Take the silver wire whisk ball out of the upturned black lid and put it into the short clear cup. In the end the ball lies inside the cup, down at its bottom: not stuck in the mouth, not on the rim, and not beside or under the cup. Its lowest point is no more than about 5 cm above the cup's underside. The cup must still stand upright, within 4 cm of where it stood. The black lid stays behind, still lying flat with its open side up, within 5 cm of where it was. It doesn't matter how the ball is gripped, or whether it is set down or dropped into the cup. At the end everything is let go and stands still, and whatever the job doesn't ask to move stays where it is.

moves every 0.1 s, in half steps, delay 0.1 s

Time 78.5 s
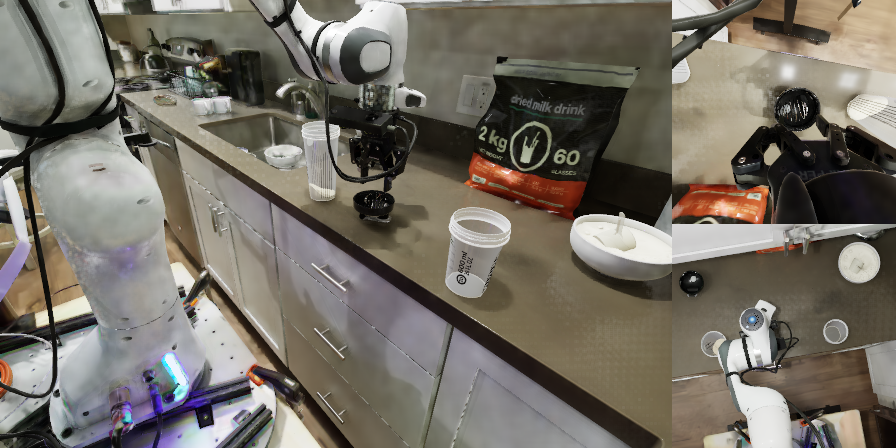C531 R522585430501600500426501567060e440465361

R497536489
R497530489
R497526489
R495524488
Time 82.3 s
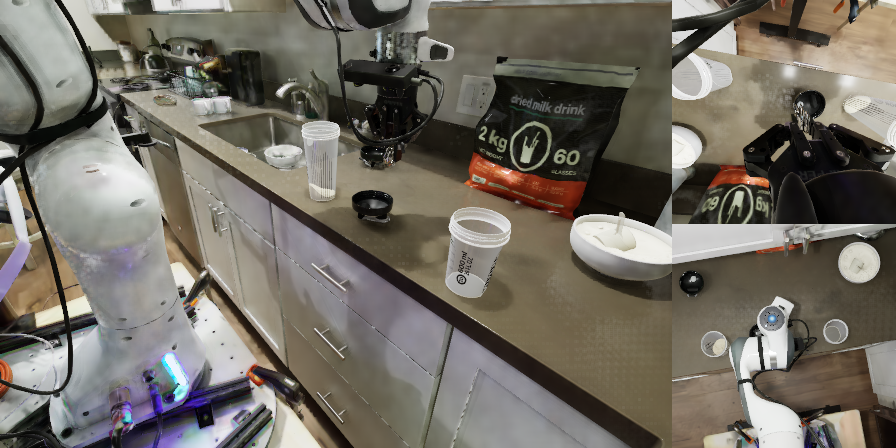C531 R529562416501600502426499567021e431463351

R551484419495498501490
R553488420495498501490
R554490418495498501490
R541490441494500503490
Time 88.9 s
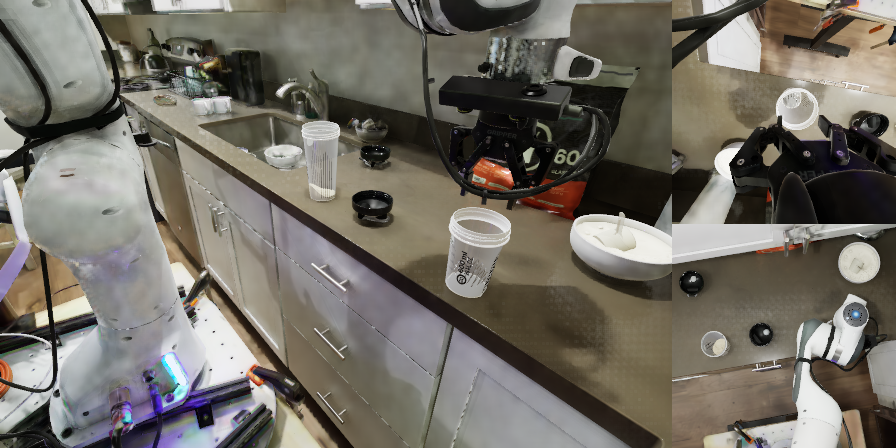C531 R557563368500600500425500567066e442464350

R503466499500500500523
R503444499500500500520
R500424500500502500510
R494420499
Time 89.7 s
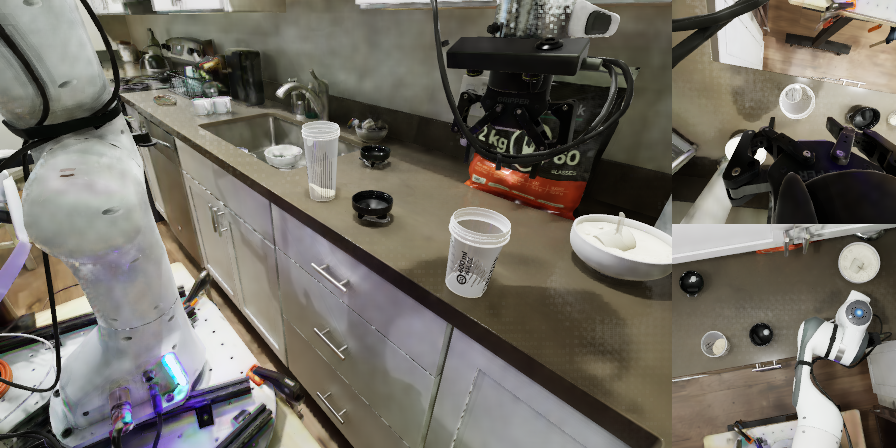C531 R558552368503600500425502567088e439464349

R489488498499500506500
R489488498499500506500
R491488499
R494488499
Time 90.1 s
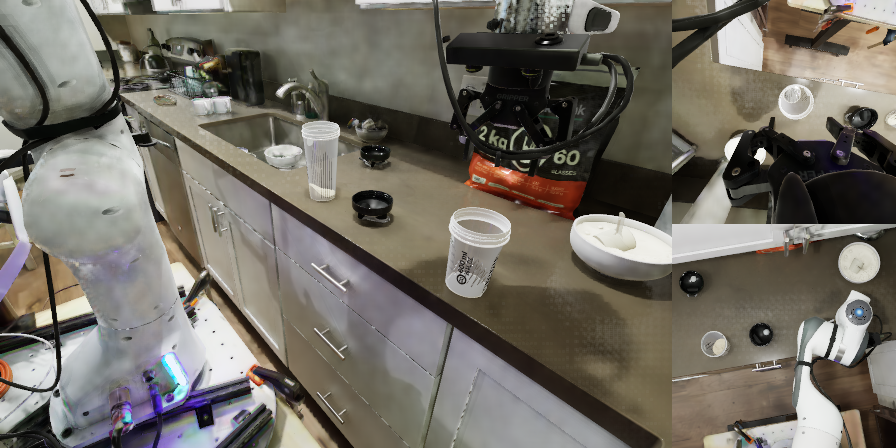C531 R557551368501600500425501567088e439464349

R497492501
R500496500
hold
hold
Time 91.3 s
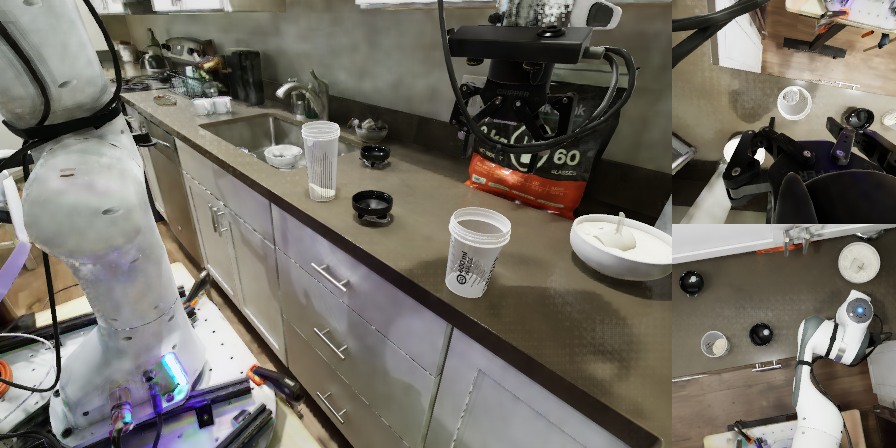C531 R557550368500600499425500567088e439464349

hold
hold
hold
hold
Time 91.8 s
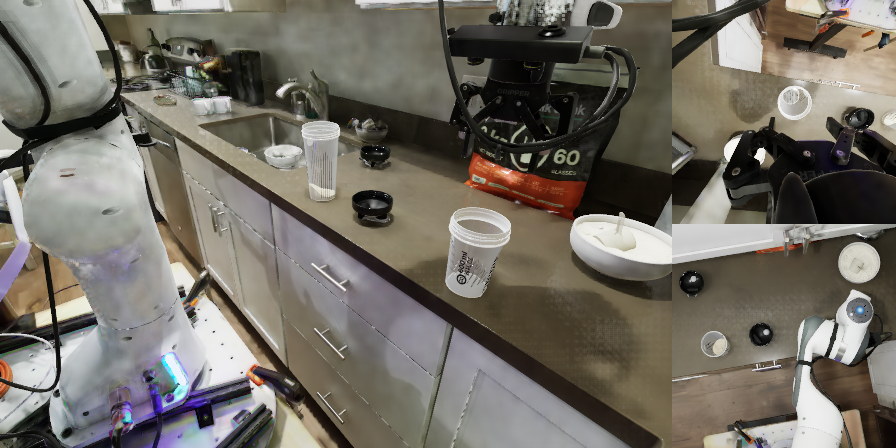C531 R557549368500600499425500567088e439464349

done
